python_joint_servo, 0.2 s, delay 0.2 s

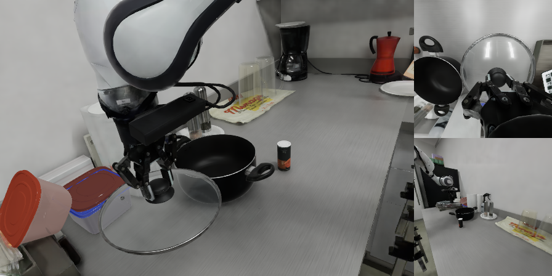R joints 30 43 2 -81 -2 121 33, 607 379 183, -5 -1 -100, 0 100 -1, 47. Camera 251 606 483, 60 -66 -45, -78 -62 -13
arm.servo_j([0.520, 0.758, 0.040, -1.422, -0.039, 2.119, 0.578])
arm.gripper.move(0.047)

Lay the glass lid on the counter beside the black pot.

arm.servo_j([0.577, 0.897, 0.026, -1.293, -0.061, 2.098, 0.650])
arm.gripper.move(0.007)
